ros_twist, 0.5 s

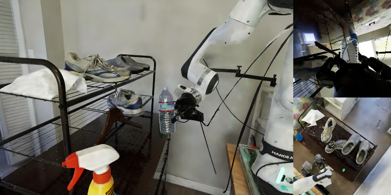R 424 62 168, 39 86 -32, -85 47 23, 62. Camera 293 682 443, 33 -90 -28, -93 -35 5

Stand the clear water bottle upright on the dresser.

twist: {linear: {x: 0.032, y: 0.129, z: -0.063}, angular: {x: -0.15, y: -0.19, z: 0.13}}
gripper: {position: 0.022}
